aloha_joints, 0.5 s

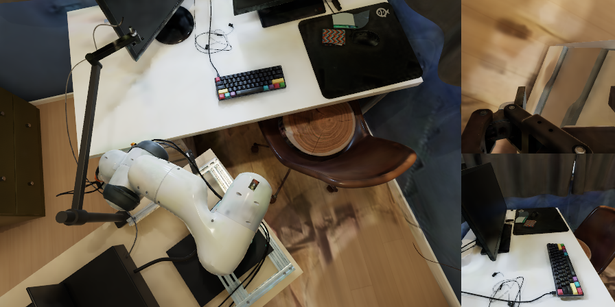R joints 116 91 11 -78 82 186 32, 471 265 -328, 14 18 -97, 99 -1 15, 87. Camera 2 -11 1046, 21 -12 -97, -59 -81 -3
[2.024, 1.595, 0.186, -1.355, 1.438, 3.242, 0.558, 0.99]

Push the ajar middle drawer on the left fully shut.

[2.044, 1.619, 0.149, -1.327, 1.436, 3.248, 0.588, 1.00]
